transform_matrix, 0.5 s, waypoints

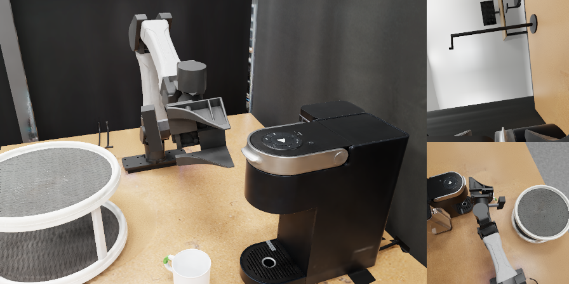R 489 29 301, 98 -20 -5, -2 14 -99, 74. Camera 1026 -206 603, -83 32 -45, 35 93 1
matrix: -0.204 -0.024 0.979 0.489 -0.970 0.139 -0.199 0.029 -0.131 -0.990 -0.052 0.301; gripper: 0.074

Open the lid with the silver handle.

matrix: -0.200 -0.022 0.980 0.518 -0.980 0.020 -0.200 0.048 -0.015 -1.000 -0.025 0.319; gripper: 0.054
